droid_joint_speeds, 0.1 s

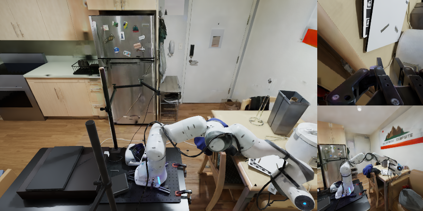R joints -8 58 -20 -71 86 115 -28, -118 -810 100, 65 -52 -55, 42 -36 83, 26. Camera -669 11 1017, 84 -3 -54, -3 -100 0

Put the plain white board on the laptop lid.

[-0.04, 0.16, 0.04, 0.16, 0.06, 0.02, -0.04, 0.70]
